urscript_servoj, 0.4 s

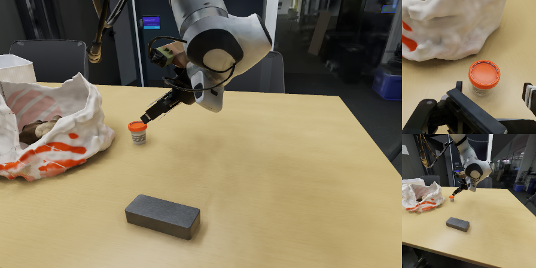R joints -19 36 21 -97 40 110 53, 609 172 89, -21 76 -61, 96 26 0, 76. Camera 172 -317 352, 71 54 -45, 60 -80 -2
servoj([-0.3286, 0.6220, 0.3655, -1.6993, 0.6948, 1.9155, 0.9304])
rq_move(35)

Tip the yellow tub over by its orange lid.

servoj([-0.2759, 0.6534, 0.3836, -1.7640, 0.7281, 2.0355, 0.9118])
rq_move(47)
